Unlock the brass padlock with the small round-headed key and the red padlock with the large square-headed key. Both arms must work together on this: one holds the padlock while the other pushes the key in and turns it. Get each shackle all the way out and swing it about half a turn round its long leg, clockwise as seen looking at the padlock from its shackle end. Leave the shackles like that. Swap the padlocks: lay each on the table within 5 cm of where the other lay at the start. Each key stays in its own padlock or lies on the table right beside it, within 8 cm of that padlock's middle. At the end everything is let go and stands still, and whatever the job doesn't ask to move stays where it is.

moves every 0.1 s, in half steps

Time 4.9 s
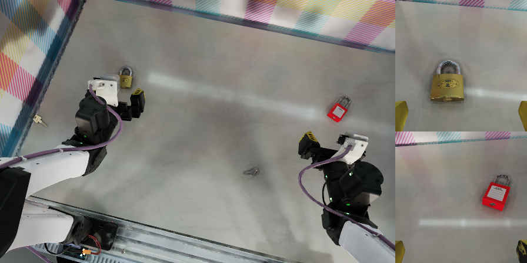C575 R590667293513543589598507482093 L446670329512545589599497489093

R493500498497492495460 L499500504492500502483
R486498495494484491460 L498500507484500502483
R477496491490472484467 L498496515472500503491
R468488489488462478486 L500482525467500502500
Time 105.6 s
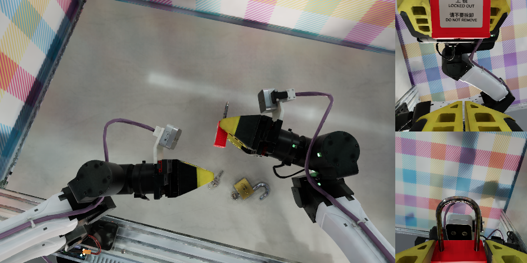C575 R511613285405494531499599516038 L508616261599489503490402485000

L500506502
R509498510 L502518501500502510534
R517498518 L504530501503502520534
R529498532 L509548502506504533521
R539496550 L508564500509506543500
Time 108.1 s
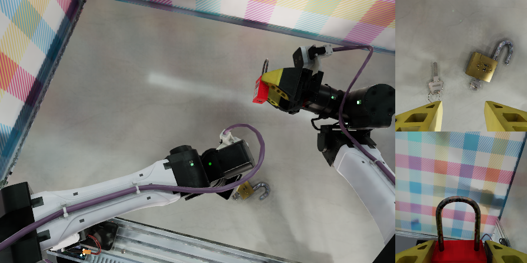C575 R531613308405493529498599516038 L519664264536593504581471448034

L460566496508502548500
L464562495507502546500
L465562490505502544500
L463554491504502540500
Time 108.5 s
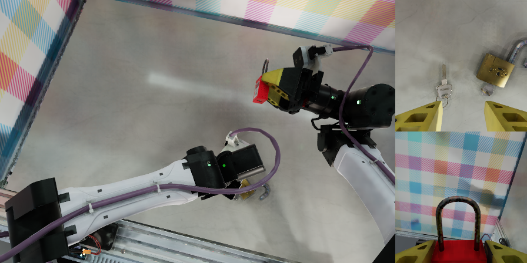C575 R531613308405493529498599516038 L520668265525596508583482446034

L461552491503502538500
L461552491503502538500
L462554489504502540500
L462552489503502538500
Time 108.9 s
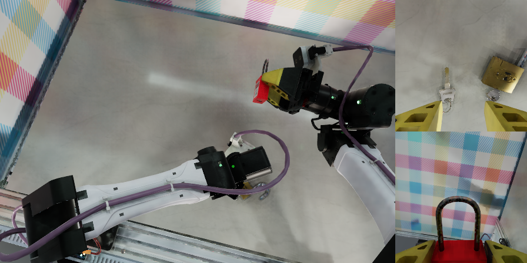C575 R531613308405493529498599516038 L520671266519598509583489445034

L460546487502502533500
L458538488501500529500
L460534489500500527500
L460534489500500527500
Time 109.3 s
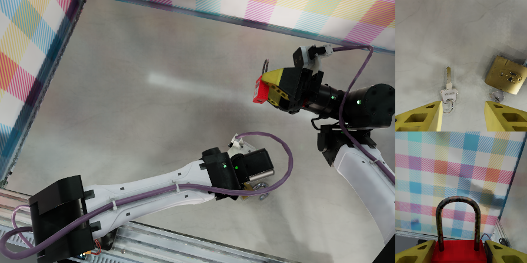C575 R531613308405493529498599516038 L520672266516598510583492445034

L462534489500500525500
L466532488499500521500
L473520492499500515500
L481512497500498510500
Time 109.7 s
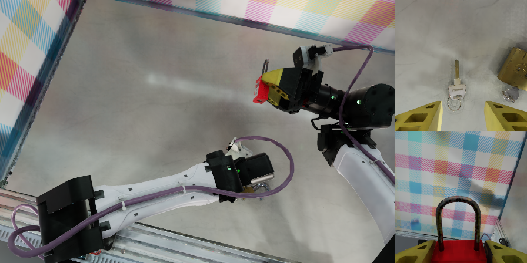C575 R531613308405493529498599516038 L517675265508599510583499444034

L487510497500498506500
L491508496
L495506497
L495506497
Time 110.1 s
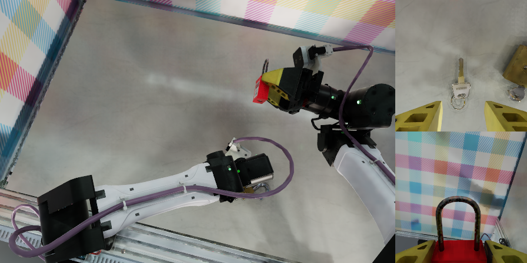C575 R531613308405493529498599516038 L516675264506599511583501444034

L495506497
L498504499
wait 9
L504504499501500504500
L504508501503498512500
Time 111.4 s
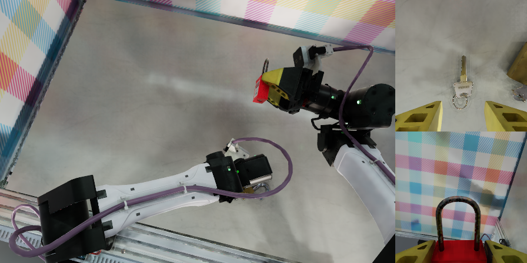C575 R531613308405493530498599516038 L515677264504599510583502445034

L506514500505498521500
L507512502509496527500
L501510504511496528500
L493510506511496526500
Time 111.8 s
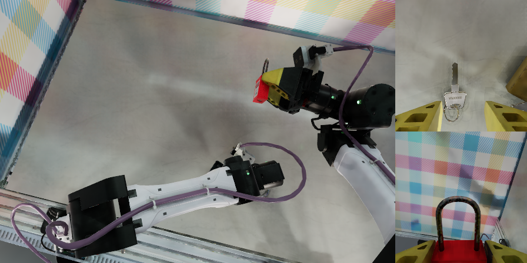C575 R531613308405493530498599516038 L518681263493599512583512446034

L487502507507496521500
L485502508506496515500
L488500509504498509500
L492502508504498507500
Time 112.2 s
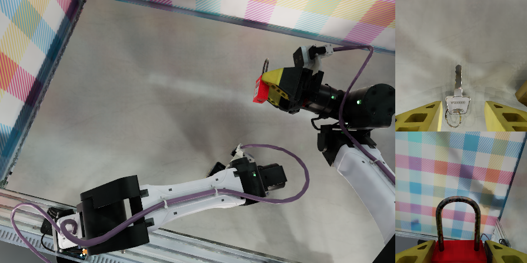C575 R531613308405493530498599516038 L517683264488598514583518447034

L492506508504500507500
L492512508503500505500
L494510508503500505500
L494508508
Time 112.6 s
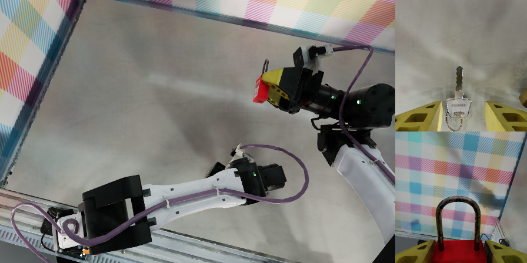C575 R531613308405493530498599516038 L516684264487598514583519447034

L494508508
L494506508
L496504507
L496504507
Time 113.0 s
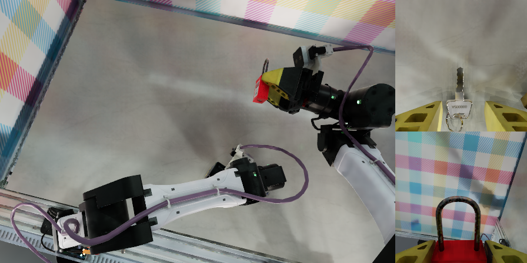C575 R531613308405493530498599516038 L516684264486598514583520447034

L495504505
L497502505
L497500503
L499500502
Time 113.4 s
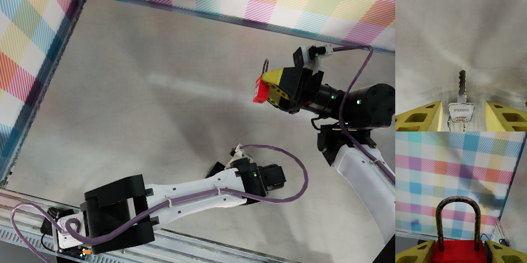C575 R531613308405493530498599516038 L516685264485598515582521447034

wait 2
L498502500
L496504501
L494506501
L494508501
L496508501
L496508499
L496508501
L496508501
L496508499
L496508499
L496508501
L496508501
L496510499500500500495
L496512501500500500495
L496512501500500500494
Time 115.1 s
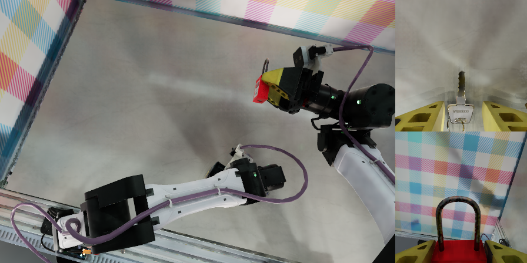C575 R531613308405493530498599516038 L516685264485598515582521447029

L494510500500500500494
L494510500500500502494
L492510500500500502494
L492510500500500502494
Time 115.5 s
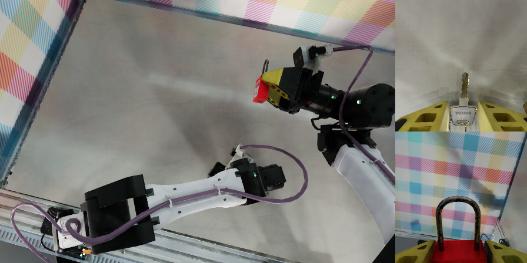C575 R531613308405493530498599516038 L516685264486598515582520447023

L492510500500500502494
L492510500500500502495
L492510500500500502495
L492510500499500502507
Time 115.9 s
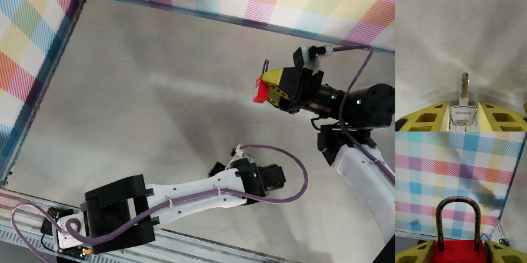C575 R531613308405493530498599516038 L516685264486598516582520447022

L492510500
L492510500
L492510500
L492510500
L492510500
L492492500500500502504
L494476500
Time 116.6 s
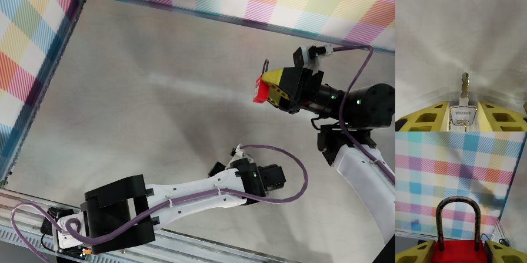C575 R531613308405493530498599516038 L516685264486598516582520447022

L494462501
L496446501
L500446502
L505452503
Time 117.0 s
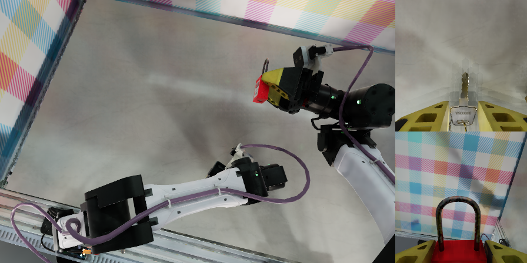C575 R531613308405493530498599516038 L515683264484597515582522447022

L502462501
L502466500
L504466501
L507466502
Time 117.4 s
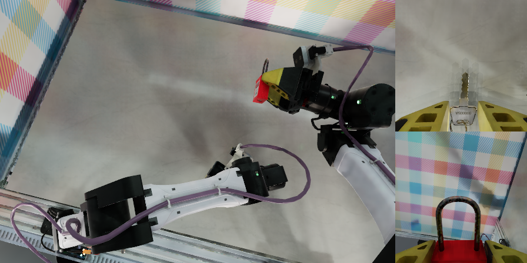C575 R531613308405493530498599516038 L515682264483597515582523447022

L507468502
L507472502
L502478501
L502484501
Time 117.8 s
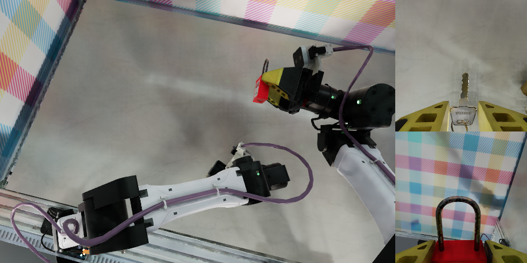C575 R531613308405493530498599516038 L515679264484597516582522447022

L504490501
hold
hold
hold
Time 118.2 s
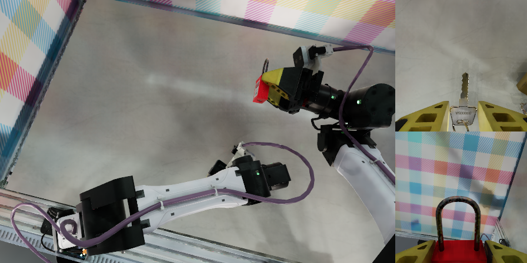C575 R531613308405493530498599516038 L516678265485598516582521447022

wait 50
L497492497496500493500
L497484495494498483500
L492468492490498469500
L491446488487498458500
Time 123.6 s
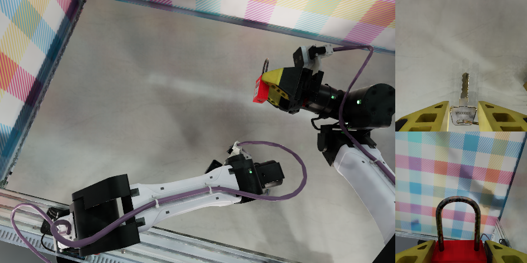C575 R531613308405493530498599516038 L514680264488598513584518448022

L501424485487498446500
L511422485487500439500
L510430483485502438500
L510436481485504440500
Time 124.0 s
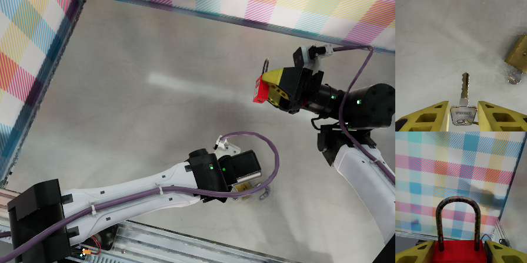C575 R531613308405493530498599516038 L511670263511599507588494452022

L512436481485504440500
L517430479487504437500
L517428479486504435500
L517426479486504434500
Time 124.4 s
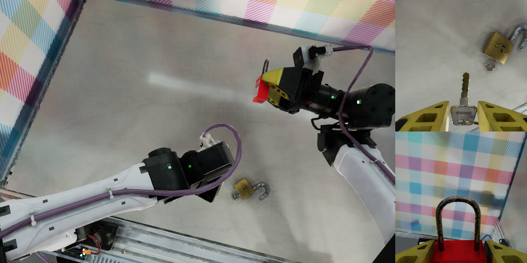C575 R531613308405493530498599516038 L509662261538593500583466456022

R492502492 L518424481486504434500
R484502483 L517422479486504434500
R469504468502500500490 L517418479487502431500
R458506455 L517416477487502431500
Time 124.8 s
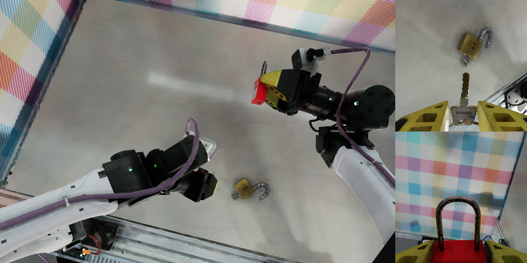C575 R530615307405494530498599515038 L507655260560580495573443462022

R443500438 L517412479487502431500
R439488429508502498490 L518408481487504429500
R439488429510504498490 L516406480488504429500
R441492430508504498490 L511404479488504429500
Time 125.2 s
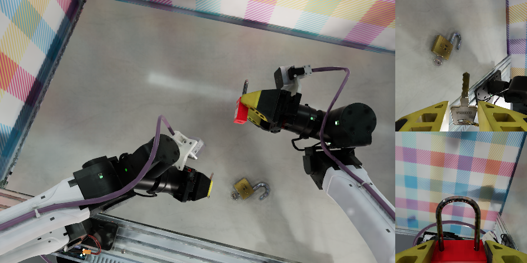C575 R520616297404494529499599515038 L507647258579561492557423471022

R448498439506504499490 L511400477490504428500
R454502446506506499490 L509396479492504428500
R464500455506506499490 L507394480492504428500
R471496460506506499490 L503390481494504425500
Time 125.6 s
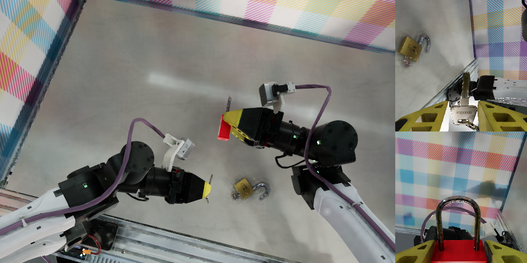C575 R512617289404495529500599516038 L507640256592538491536409480022

R483494473506504500490 L500388484496504425500
R493492481506504500490 L496384484496502427500
R497494486 L500390500501504438500
R499492486 L500398510505504447500
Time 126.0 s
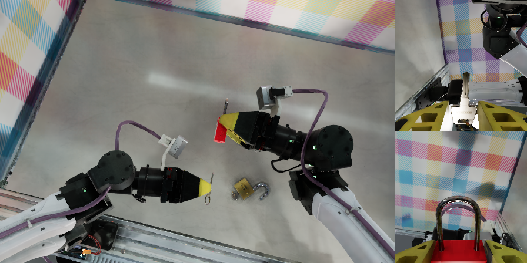C575 R511617288405495531500599516038 L507632257599514493513402487022

R498492484 L500414516508506459500
R498492482 L500438508509508469500
R496490484 L499448502511508477500
R497488488 L500450500513508478500
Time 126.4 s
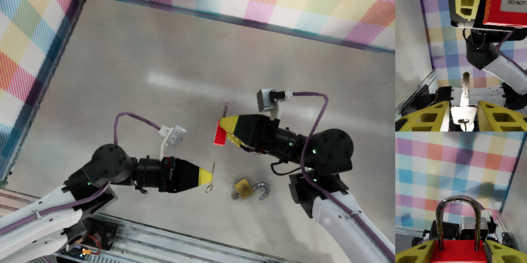C575 R511617287405495531500599517038 L508628261600506494505401490022

R499492494 L500450502514508482500
L501450506514508482500
L503446505514508482500
L503448505514506482500
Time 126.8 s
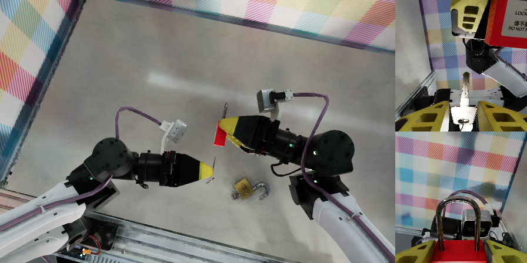C575 R511617286405495531500598518038 L508627264600505494505401490022

L502450500515506484500
L499452494517506484500
L498452492517506484500
L500456490515506484500
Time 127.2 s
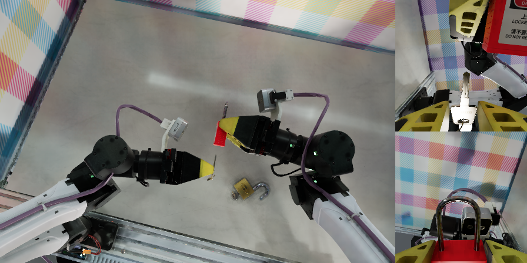C575 R511616286405494531500598519038 L508627265600505493504401490022

L500456492515506484500
L500456490515506484500
L498460492513506486500
L499470494512504489500
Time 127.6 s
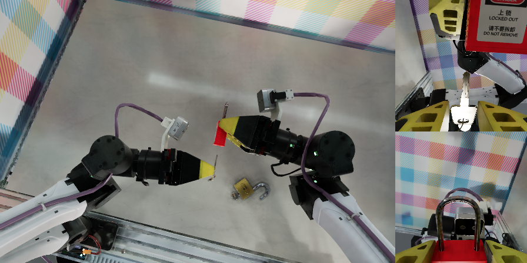C575 R511616286405494531500598519038 L508624264600501492500401487022

L497480497508502492500
L498488499505500495500
L498494499
hold
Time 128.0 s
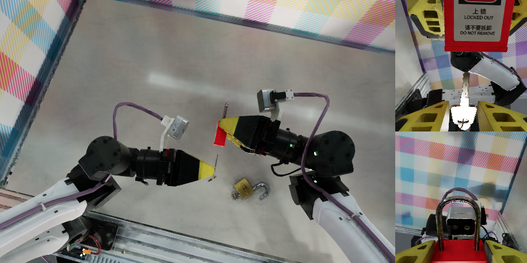C575 R511616286405494531500598519038 L508621264600498490496401484022

hold
hold
hold
L500504500
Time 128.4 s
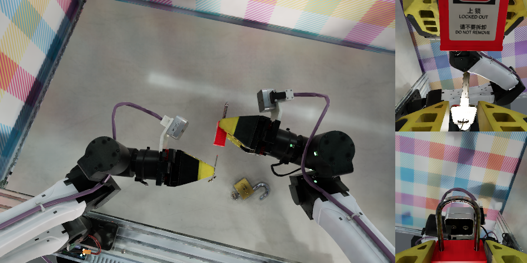C575 R511616286405494531500598519038 L508621264599497490496401484022

L500506502
L500506502
L500506502
L501504504496500501500
L500502508494502501500
L501500512492504500500
L503498514489504499500
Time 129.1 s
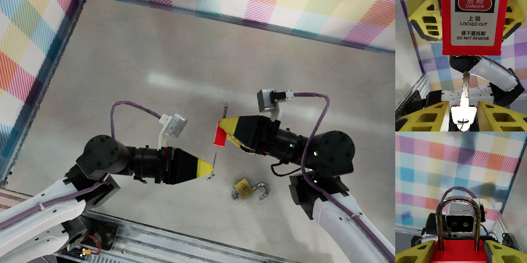C575 R511616286405494531500598519038 L508621265600497491496401485022

L507496511491506498500
L506494509494506500500
L506490509
L506492509
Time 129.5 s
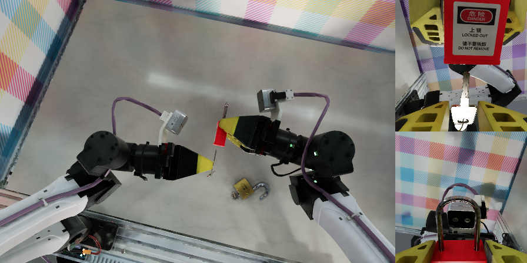C575 R511616286405494531500598519038 L508620266599496490495401486022

L508498506
L507502504
L505500505
L505500503
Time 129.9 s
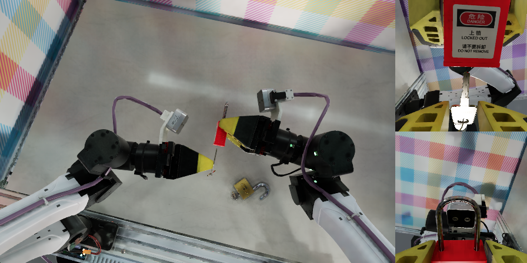C575 R511616286405494531500598519038 L508620267599497490495401487022

L505500505
L505500503
hold
hold
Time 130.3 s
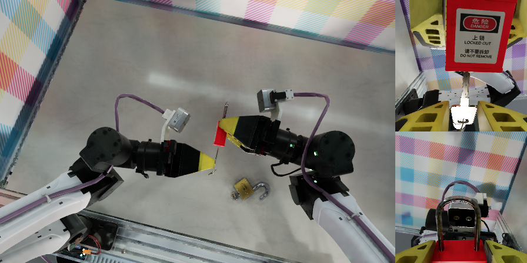C575 R511616286405494531500598519038 L509620267599497489495401488022

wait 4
L500496502500496500500
L503494503500494498500
L503494505500494498500
L503494503500494498500
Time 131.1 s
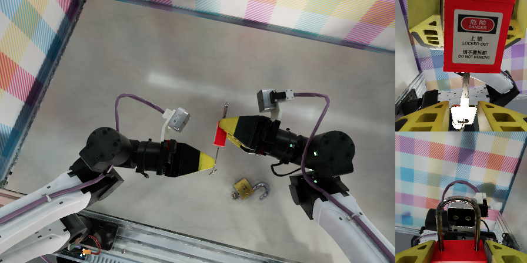C575 R511616286405494531500598519038 L509620267599496489495401488022

L502494508500494498500
L502494510500494500500
L502494510
L504496507
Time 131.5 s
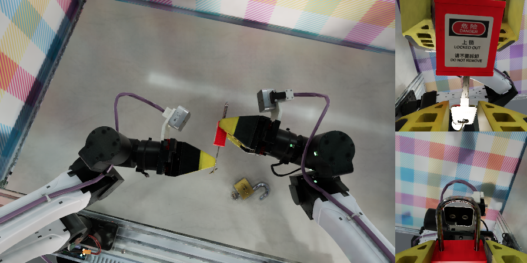C575 R511616286405494531500598519038 L509618267599495489494401488022

L502502510
L502504510
L500506510
L500504510
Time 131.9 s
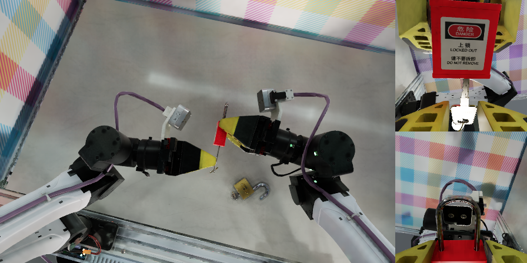C575 R511616286405494531500598519038 L509618268599495489494401488022

L500504510
L500504510
L500504508
L502504508
L502504508
L500504508
L500504508
L500504506
L501504506
L501504506
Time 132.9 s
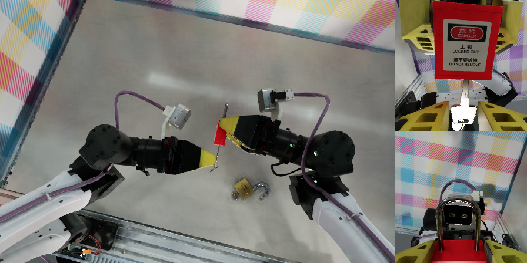C575 R511616286405494531500598519038 L509618268599496489494401488022

L500504506
L499504504
L499502504
L499502504
